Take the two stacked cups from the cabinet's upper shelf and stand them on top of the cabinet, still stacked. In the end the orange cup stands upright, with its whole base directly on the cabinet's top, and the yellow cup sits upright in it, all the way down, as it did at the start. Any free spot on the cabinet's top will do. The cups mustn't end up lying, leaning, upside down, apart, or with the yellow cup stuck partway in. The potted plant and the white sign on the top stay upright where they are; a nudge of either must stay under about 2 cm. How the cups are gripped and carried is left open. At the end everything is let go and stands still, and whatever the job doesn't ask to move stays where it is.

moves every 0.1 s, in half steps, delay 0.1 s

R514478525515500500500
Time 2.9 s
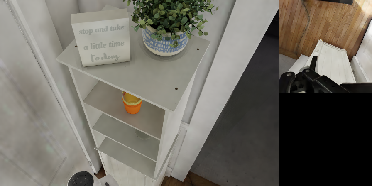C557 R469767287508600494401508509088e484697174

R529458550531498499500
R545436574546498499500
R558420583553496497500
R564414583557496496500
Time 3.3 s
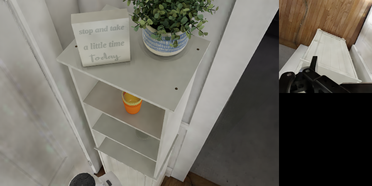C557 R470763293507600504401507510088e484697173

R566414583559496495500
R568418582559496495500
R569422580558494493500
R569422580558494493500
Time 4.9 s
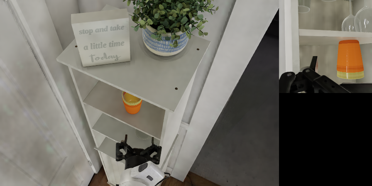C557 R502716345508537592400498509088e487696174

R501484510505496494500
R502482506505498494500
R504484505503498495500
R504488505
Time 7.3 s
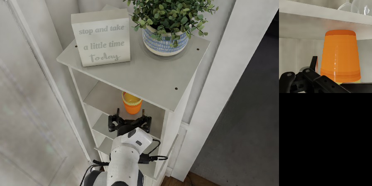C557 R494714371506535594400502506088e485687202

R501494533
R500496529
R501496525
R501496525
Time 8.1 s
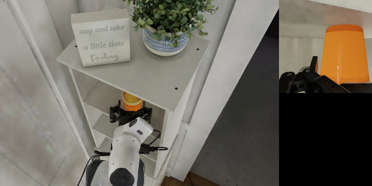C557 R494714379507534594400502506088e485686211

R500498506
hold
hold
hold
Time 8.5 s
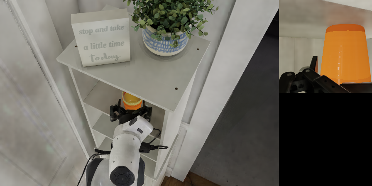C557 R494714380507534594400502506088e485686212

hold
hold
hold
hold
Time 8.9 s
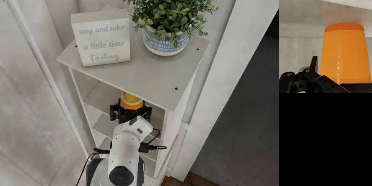C557 R494714380507534594400500508088e484686212

hold
hold
R502500499500500500460
R504500499500500500460
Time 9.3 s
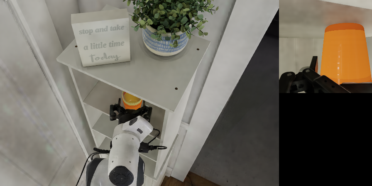C557 R494714380507534594400500508087e484686212

R504500499500500500460
R504500499500500500460
R504500499499500498460
R504500499499500498460
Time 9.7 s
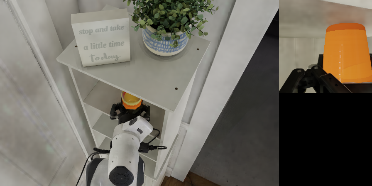C557 R494714380507534594400500508071e484686212

R502484491500500500460
R502468485
R497464455
R492466425
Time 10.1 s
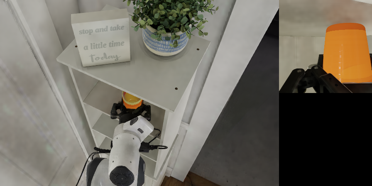C557 R495712380508533594400499508071e484686211

R487476408
R486486389
R487496379494498500490
R488502374494498500490
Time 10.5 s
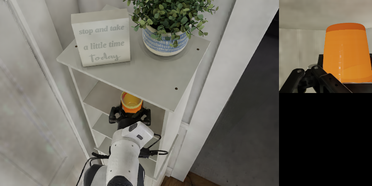C557 R494706372508532594400500508071e484687202

R489506393494498500490
R486494398
R483484399496496501490
R480472396496494501490
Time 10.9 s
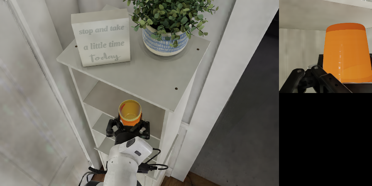C557 R493704359508533594400501508070e483690188

R483478413496494501490
R475448422496492501490
R464418429496490501490
R456386450496488501490
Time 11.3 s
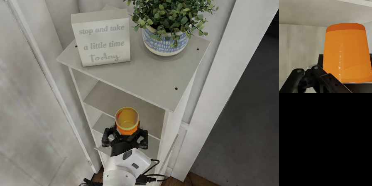C557 R491697348507533594400501507070e483695177

R451360469496486501490
R450350492496484501490
R449350511494482502490
R450350527494482502490
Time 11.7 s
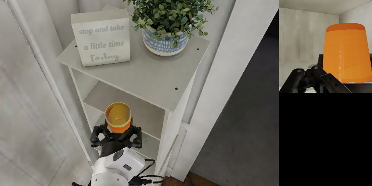C557 R485677342504532595400501504070e484697174

R449352538494482502490
R447350545494480502490
R443348548494480500490
R445358546494480500490
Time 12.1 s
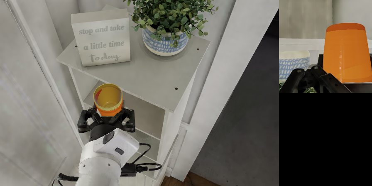C557 R479654344500532595400500500070e486693181

R445368541496480499490
R454410534496482499490
R464450525496486499490
R470480519496488499490
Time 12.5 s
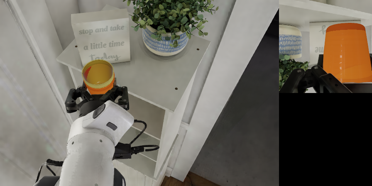C557 R476638347497532595400500496070e487689192

R474494510496488499490
R476500505496488499490
R477500500496488499490
R481500499496490499490
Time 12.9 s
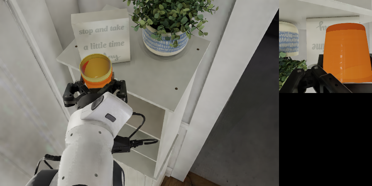C557 R474635350494533594400500494070e487688196

R487500500498494499490
R494500502
R501502502
hold
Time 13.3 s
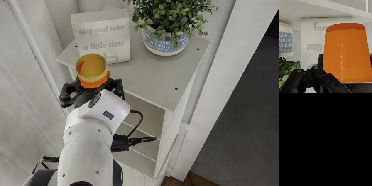C557 R472635350491534593400500491070e488687197

hold
hold
hold
hold
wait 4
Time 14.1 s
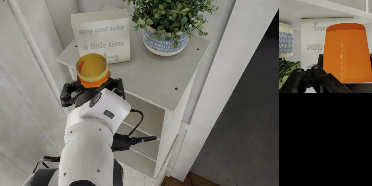C557 R472635350491535593400500491070e488687197

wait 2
R523506516500504500490
R546512534500508500490
R549512538500508500490
R559514551502510499490
R566512560504510499490
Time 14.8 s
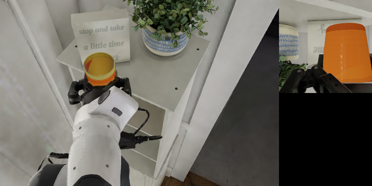C557 R477637353493536593400499493070e488687199

R571510563504512499490
R571514564503510497490
R566514560503510497490
R555512553503508497490
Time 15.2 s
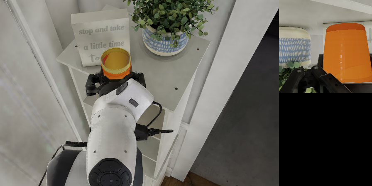C557 R487641360497536593400499497070e489686203

R547508545504506499490
R535510533504504499490
R524510526
R516512518
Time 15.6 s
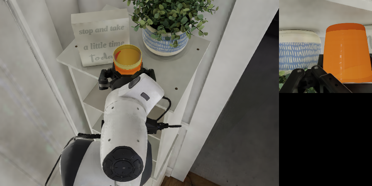C557 R493644366500536593400499500070e490686206

R513514515
R510516512
R509518508
R506520507
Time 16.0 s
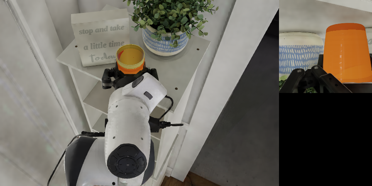C557 R495646367500536593400499500070e490686207

R506518505
R502512501
R504508499
R503504497
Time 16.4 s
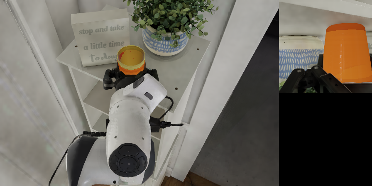C557 R495648368500536593400499500070e490686207

R503504497
R503504495
R503504495
R503504495
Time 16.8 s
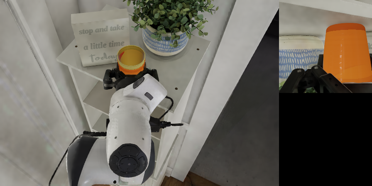C557 R495648369500535594400499500070e490686207

R503504495
R501504496
hold
hold
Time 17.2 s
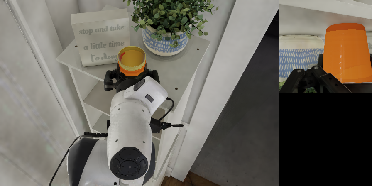C557 R495648368500534594400499500070e490686206

R499504502
R497504503
R497504503
R499504502499500498519
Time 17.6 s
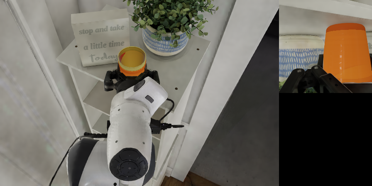C557 R496648368500534594400500501070e490686206

R499504502500500500519
R499504502500500500519
R499498502500500500512
R500492500
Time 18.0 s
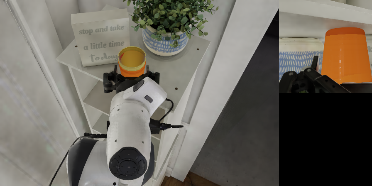C557 R495649368500535594400500500087e490686206

R502488499
R502488499
R502490499
R502492499
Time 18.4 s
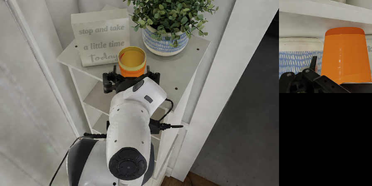C557 R495649368500535594400500500089e490686206

R502494501
hold
hold
R501502489
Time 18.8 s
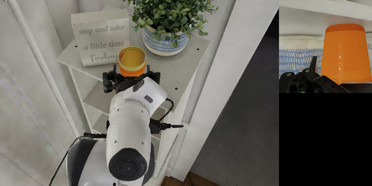C557 R495648368500534594400500501089e490686205

R501502475
R501498446
R501498418
R501504425
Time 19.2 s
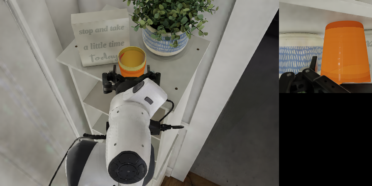C557 R495646365501533594400500501089e489686204

R500502415
R501502418
R502500422
R504504434
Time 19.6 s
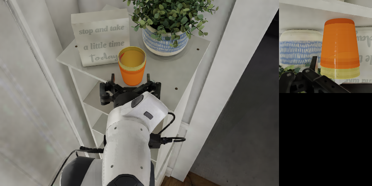C557 R495643355501532595400500501089e489688196

R504488434
R504470434
R504476449
R505484467
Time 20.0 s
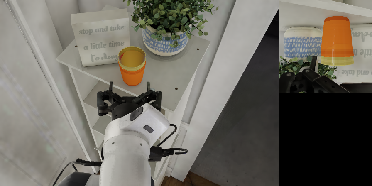C557 R494640347501533595400500501089e489689191

R506498486
R508508498
R509510502
R509510502
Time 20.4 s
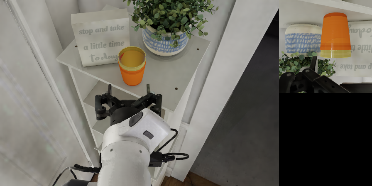C557 R494637343501533595400501500089e488690189

R507506502
R502504501
hold
hold
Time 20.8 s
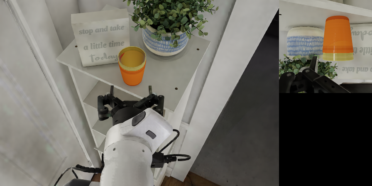C557 R495638343501534594400500501089e489690189

hold
hold
hold
hold
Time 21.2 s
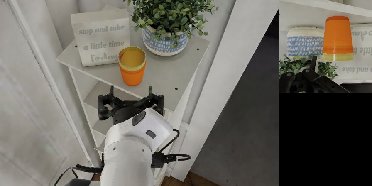C557 R495638343501534594400500501089e489689189

hold
hold
hold
hold
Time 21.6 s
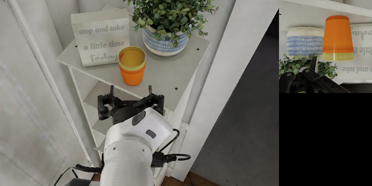C557 R495638343501534594400500501089e489689189

hold
hold
hold
hold
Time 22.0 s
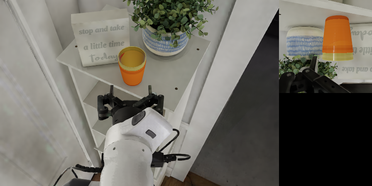C557 R495638343501534594400500501089e489689189

done
